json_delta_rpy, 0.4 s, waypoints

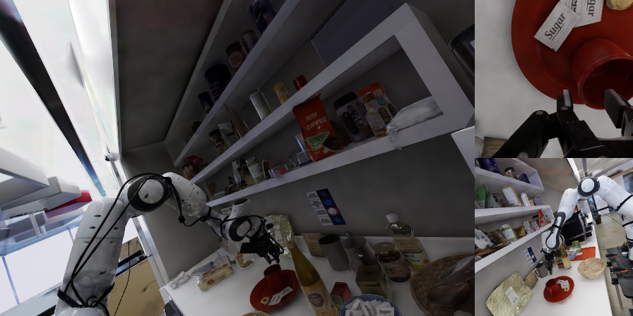R 650 149 139, 20 19 -96, -33 94 12, 39. Camera 141 -663 557, 58 81 10, 76 -49 -43

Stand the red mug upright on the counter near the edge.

{"arm": {"position": {"x": 16.2, "y": 15.9, "z": -71.4}, "rotation": {"roll": -0.1, "pitch": -0.5, "yaw": -0.1}, "grip": 0.46}}
